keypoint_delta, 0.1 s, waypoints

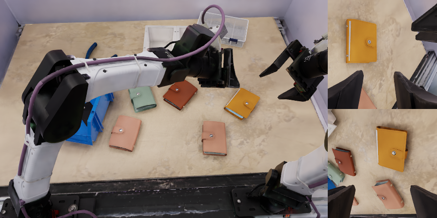R 320 554 430, -30 86 42, 67 50 -55, 79. L 187 552 431, 79 51 34, 61 -63 -47, 43. Camera 702, 0 85 53, 100 0 0

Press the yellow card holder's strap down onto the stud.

R500468487488498495495503491 L457481497502502492496508496
